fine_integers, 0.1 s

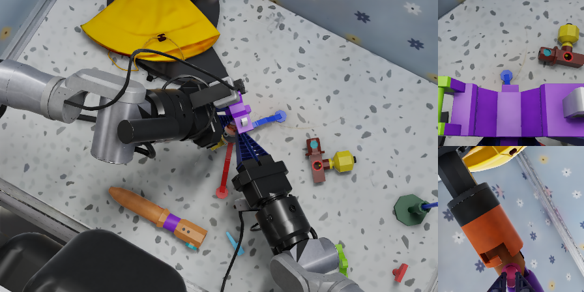R 415 -25 195, 57 80 -21, -64 58 50, 8. L 429 4 273, 52 -47 -71, -68 -73 -1, 14. Camera 191 -101 1317, 16 9 -98, 48 -87 0
41495,-2532,19470,-4004,18676,10472,847,42926,399,27295,24966,-9818,10247,1389

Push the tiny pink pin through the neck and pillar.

41800,-2227,19471,-4011,18692,10459,0,42960,414,27312,24978,-9808,10260,0
